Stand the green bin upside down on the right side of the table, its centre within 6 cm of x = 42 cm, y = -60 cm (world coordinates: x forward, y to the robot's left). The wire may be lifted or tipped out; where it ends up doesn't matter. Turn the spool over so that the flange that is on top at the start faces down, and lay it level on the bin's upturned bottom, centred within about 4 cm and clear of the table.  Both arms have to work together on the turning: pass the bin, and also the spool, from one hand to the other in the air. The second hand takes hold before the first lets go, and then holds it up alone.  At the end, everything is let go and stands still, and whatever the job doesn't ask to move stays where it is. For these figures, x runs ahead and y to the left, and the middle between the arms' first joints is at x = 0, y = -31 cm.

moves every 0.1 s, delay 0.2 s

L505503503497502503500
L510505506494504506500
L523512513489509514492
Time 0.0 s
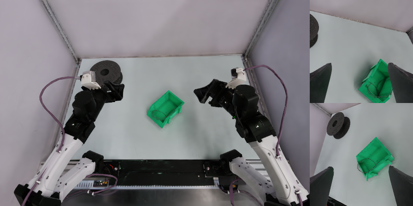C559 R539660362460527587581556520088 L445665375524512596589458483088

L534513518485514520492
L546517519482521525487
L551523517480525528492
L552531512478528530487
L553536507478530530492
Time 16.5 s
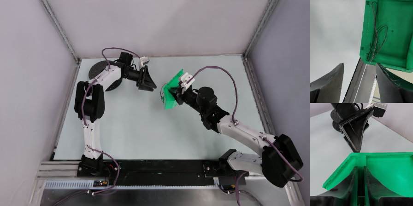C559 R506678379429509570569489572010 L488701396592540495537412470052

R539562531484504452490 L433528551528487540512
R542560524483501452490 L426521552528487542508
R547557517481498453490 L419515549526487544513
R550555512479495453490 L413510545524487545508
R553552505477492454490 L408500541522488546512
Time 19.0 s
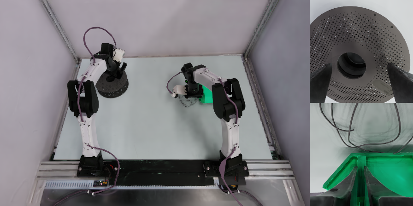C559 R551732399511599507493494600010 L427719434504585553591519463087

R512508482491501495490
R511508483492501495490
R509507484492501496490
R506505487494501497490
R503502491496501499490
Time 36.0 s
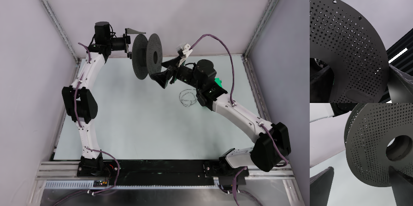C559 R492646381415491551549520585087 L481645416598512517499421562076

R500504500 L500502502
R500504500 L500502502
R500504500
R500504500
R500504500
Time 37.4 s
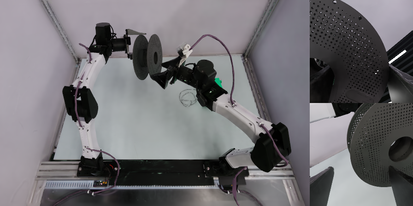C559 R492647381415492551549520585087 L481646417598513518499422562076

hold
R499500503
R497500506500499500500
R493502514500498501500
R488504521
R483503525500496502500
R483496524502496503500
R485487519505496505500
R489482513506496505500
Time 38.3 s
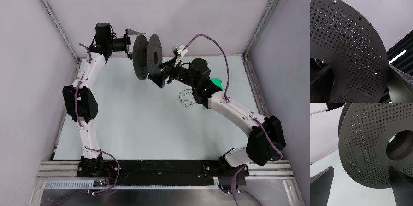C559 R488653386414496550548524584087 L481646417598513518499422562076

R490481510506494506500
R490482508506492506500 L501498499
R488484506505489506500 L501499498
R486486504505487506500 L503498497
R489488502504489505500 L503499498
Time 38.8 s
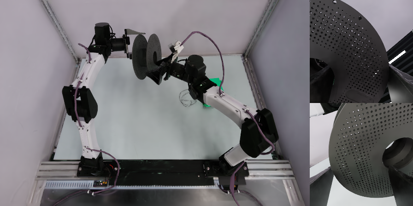C559 R485653390412494548545525586087 L480646418597513519498422562076

R490490501503488505500 L502499498
R491490500502488505500 L501499499
R492491500502489504500
R495492500502492503500
R497493500502495502500
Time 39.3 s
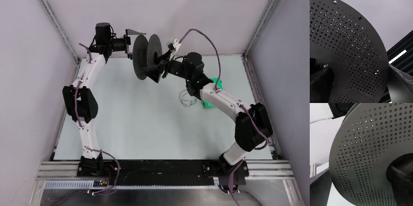C559 R482651390408489538535525590087 L481646417598512518499422562076

R497493501502496502500
R497494501502496502500
R497494501502496502500
R498495502502497501460
R500496502502499501460
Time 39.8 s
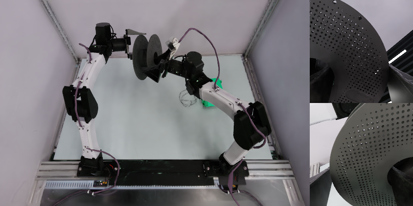C559 R481651390407488534530526592087 L481646417598512517499422562076

R500497501501500500460
R500499501500500500460
R500499501500500500460
hold
hold
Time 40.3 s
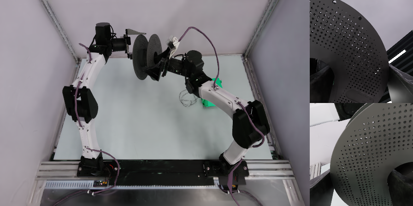C559 R481650390406487532528525593077 L481646417598512518499422563076

hold
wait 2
L500500500500500500514
L500500500500500500512
L500500500500500500512
R501498501
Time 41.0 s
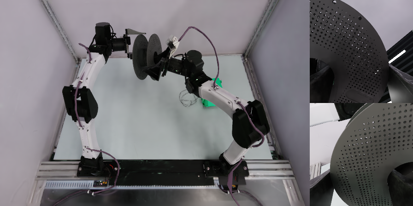C559 R480650390406487531527526593077 L481646417598512518498422562086

R501497501
R501498501
R501498501
R501498501 L494501500
R501498501 L487502501
R501498501 L471503502
R501499502 L457505503
R506505510501505497490 L437505508499498500500
R511512519500508493490 L427508511498495500500
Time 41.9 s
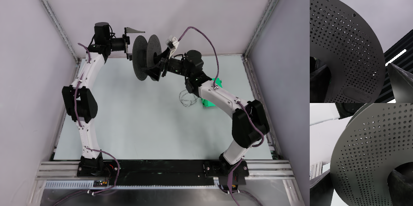C559 R480650390406488531527526593077 L477645418598512518498421561087

R522529533498513485490 L427512514497493500500
R533538545497517479490 L433519515494491500500
R547547550497519473490 L452523512492494499500
R555555548496519469490 L465521509492495499500
R563561537493516465490 L482517505494499499500
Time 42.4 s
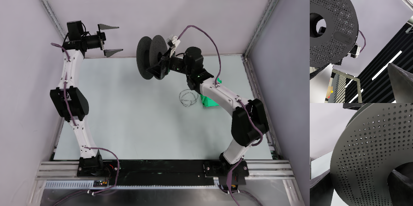C559 R486658399409501541540525588077 L451642422595511530492418557088

R567563528492514463490 L492514503495500499500
R572562514489509461490 L496514502495501499500
R576560504488506461490 L497515502494501499500
R579556490485502461490 L497515502494501499500
R581553480482499461490 L497515502494501499500
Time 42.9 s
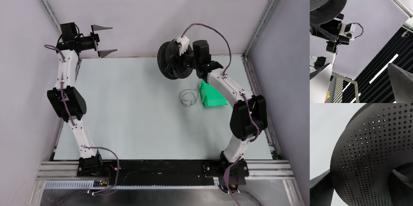C559 R510678413429540557566511574077 L445643423594512533490419558088

R581546467479494463490 L497513503495501499500
R581541458476491464490 L497509502497501499500
R575535450474488469490 L498504501
R568532444473486472490 L498499500
R550531449476487480490 L499496499
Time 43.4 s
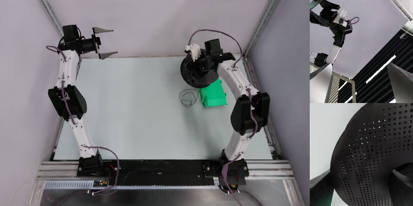C559 R541694409456577546569497572077 L445648424594513531490422562088

R536531455480488485490 L500497499
R520530468486491491490 L500498499
R509532476490493495490
R504530481491496498490
R502525486494498499490
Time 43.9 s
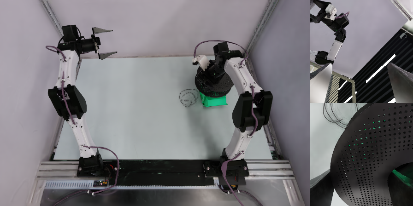C559 R558703397472593524560497580077 L445647424594512531490422562088

R501517492497499500490
R500515493
R500511493
R500509492497499501490
R500508492497499501490
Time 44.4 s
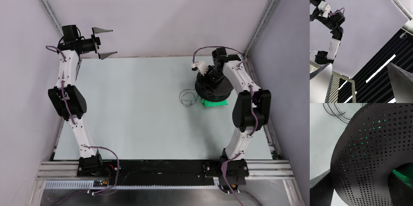C559 R558708395472594521559499581077 L445647424594512531490422562088

R500508491496499501490
R499508491496499501490
R499508490496499501490
R499508491496499501490
R499506492497499501490
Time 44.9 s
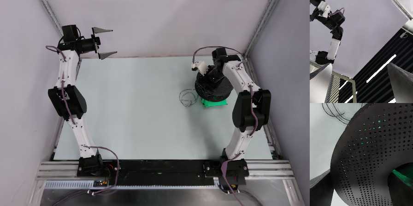C559 R558708395472594522559499581077 L445647424594512531490422561088

R499502496
R498501497 L500498499
R498501497 L500498499
R498500497 L500498500
R498500497 L501498499
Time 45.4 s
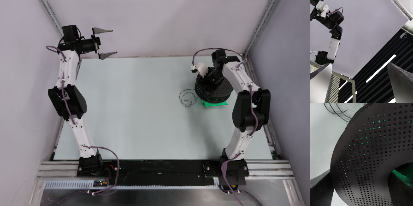C559 R559710394472594520558500582077 L445648424594512531490422562088

R498500497 L500498499
R498500497 L500498499
R499500497
R499500497 L500498500
R498500497
R498500497499500501514
R498500497499500501511 L500498499
R499500497499501501511
R502499499
R503499500
R503499500
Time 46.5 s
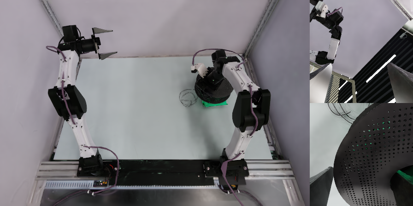C559 R558710393470594518557502582087 L445648424594512531490422562088

R503499500
R503494500
R503489500
R504476500
R504464502
R504454503
R505453502
R505464498
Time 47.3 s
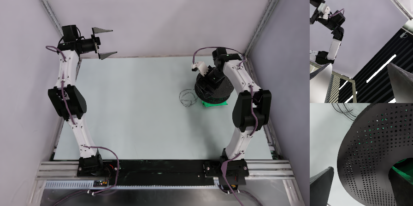C559 R558705393470594518557503582087 L445647424594512531490422561088

R505473496
R504487496
R504494498
R504498502
R503498505
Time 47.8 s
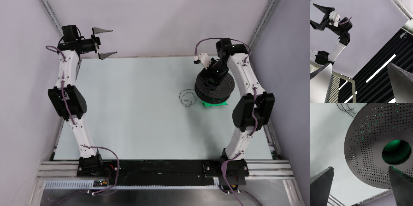C559 R558693392470594519558502582087 L445647424594512531490422562088

R503498506
R503498507
R503499507
R503501505
R502503504
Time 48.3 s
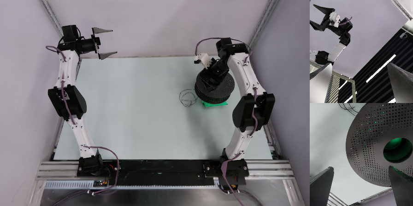C559 R558692392470594519558502581087 L445647424594512531490422562088

R501504502
R500502502
hold
hold
hold
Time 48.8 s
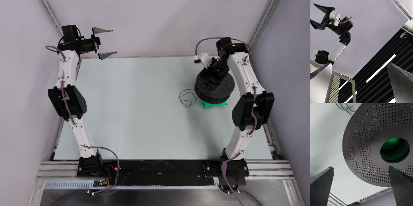C559 R559693393472594519558502581087 L445647424594512531490422561088

hold
hold
hold
hold
hold
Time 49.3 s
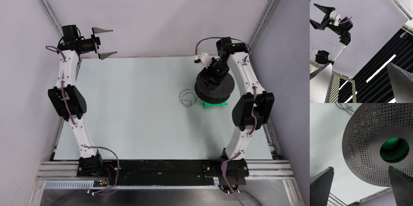C559 R559693393472594519558502581087 L445647424594512531490422561088

hold
hold
hold
hold
hold
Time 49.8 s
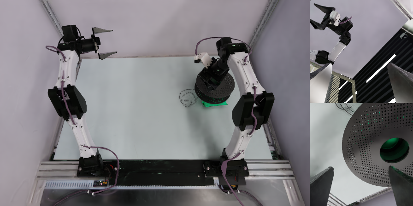C559 R559693393472594519558501581087 L445647424594512531490422561088

hold
hold
hold
hold
hold
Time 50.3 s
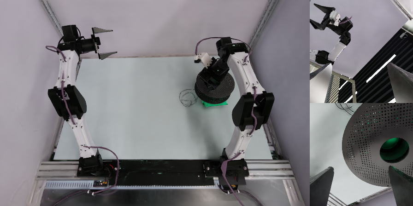C559 R559693393472594519558501581087 L445647424594512531490422561088

done
